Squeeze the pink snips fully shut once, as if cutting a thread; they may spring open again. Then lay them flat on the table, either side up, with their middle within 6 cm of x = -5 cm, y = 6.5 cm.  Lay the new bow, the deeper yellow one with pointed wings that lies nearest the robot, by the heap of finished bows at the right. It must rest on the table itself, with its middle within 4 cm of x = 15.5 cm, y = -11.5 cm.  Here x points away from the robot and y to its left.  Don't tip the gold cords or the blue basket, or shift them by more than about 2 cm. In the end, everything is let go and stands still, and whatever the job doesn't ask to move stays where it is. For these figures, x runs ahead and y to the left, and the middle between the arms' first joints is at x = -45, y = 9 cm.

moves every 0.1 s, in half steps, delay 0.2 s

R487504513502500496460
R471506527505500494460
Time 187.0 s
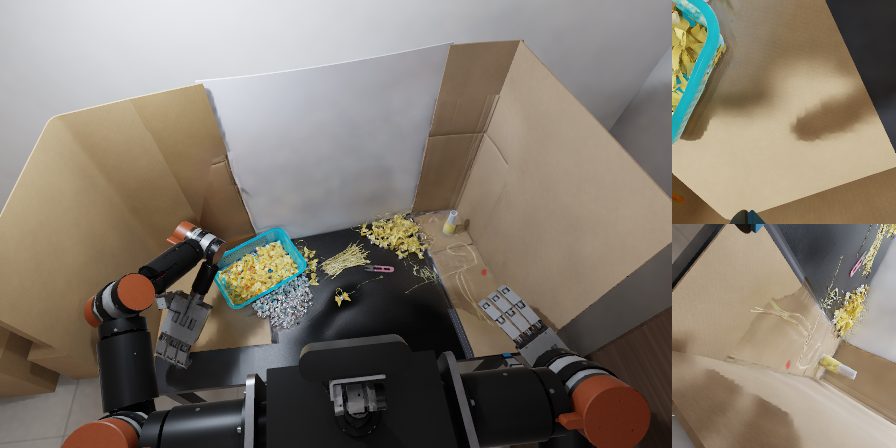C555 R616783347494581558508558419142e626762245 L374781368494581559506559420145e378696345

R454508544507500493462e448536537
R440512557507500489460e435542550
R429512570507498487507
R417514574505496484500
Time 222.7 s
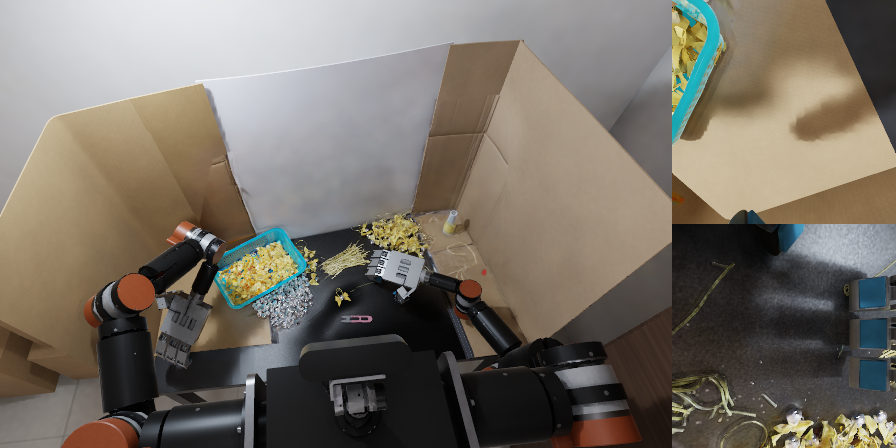C555 R538810404512598518555509417054e618775323 L374781368494581559506559420145e378696345

R488468477
R493484487
hold
hold
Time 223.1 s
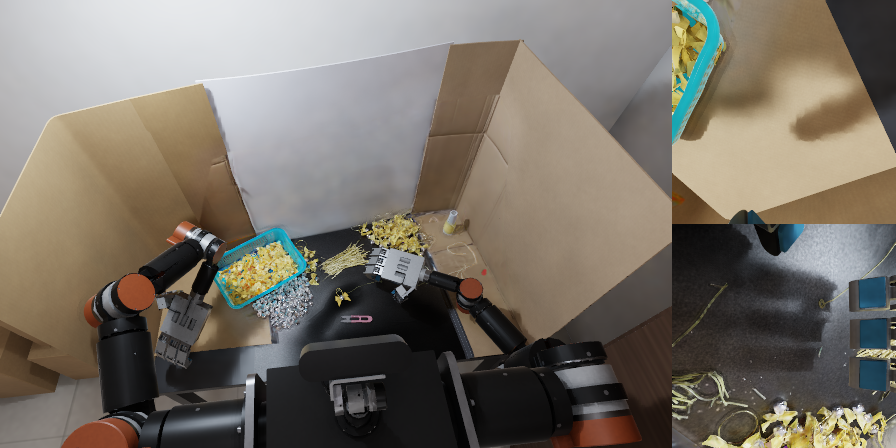C555 R536804401512597519556509417054e622775323 L374781368494581559506559420145e378696345

hold
hold
hold
hold
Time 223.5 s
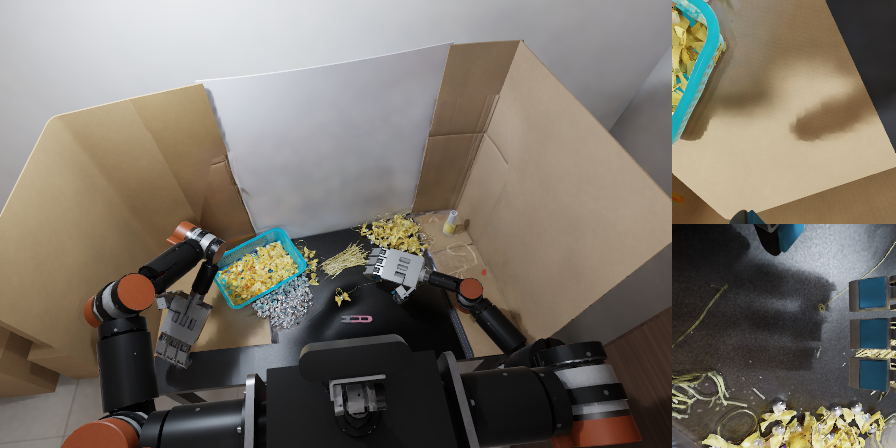C555 R536804401512597519556509417054e622775323 L374781368494581559506559420145e378696345

hold
hold
hold
hold
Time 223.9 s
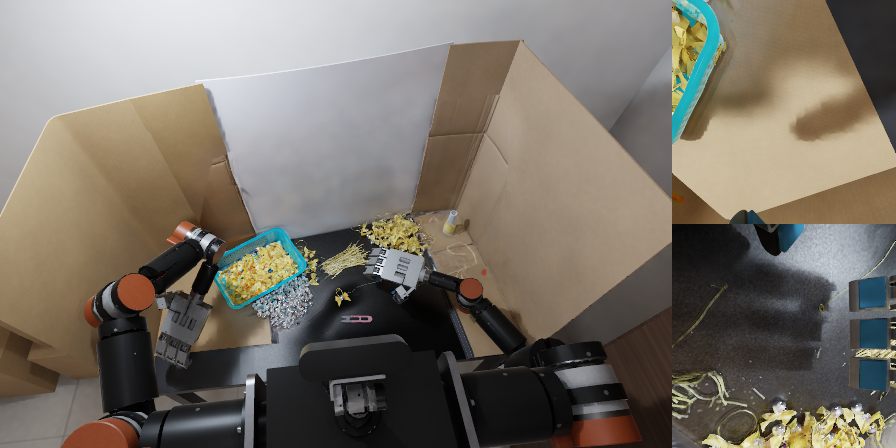C555 R536804401512597519556509417054e622775323 L374781368494581559506559420145e378696345

hold
hold
hold
hold
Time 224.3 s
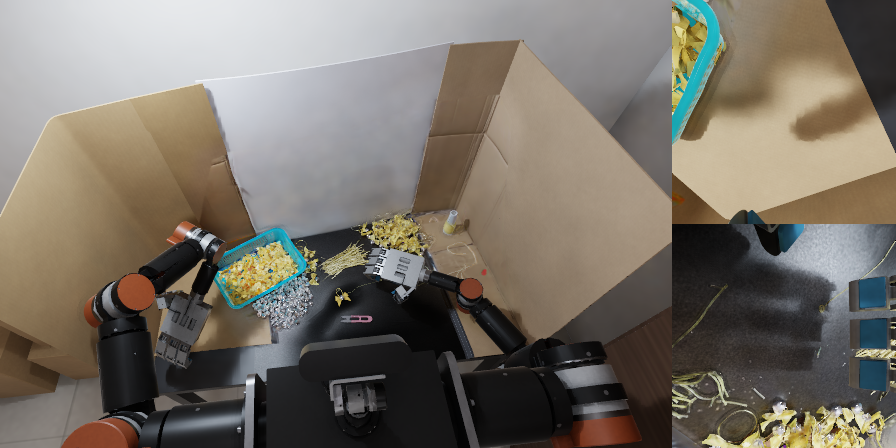C555 R536804401512597519556509417054e622775323 L374781368494581559506559420145e378696345

hold
hold
hold
hold
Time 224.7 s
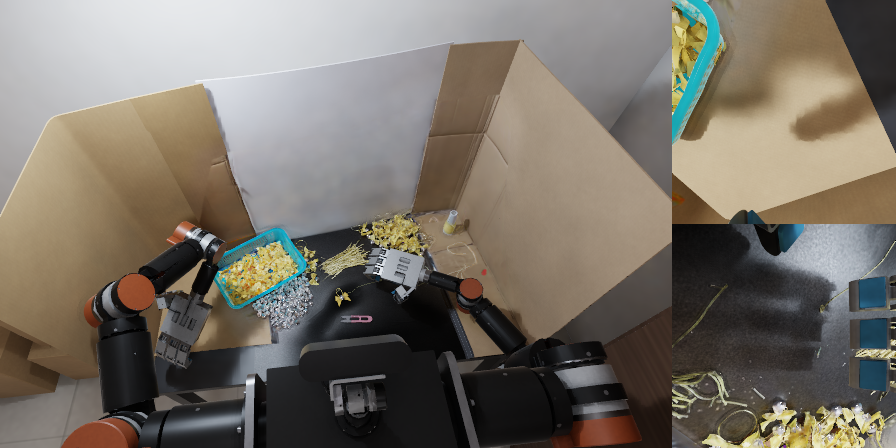C555 R536804401512597519556509417054e622775323 L374781368494581559506559420145e378696345

hold
hold
hold
hold
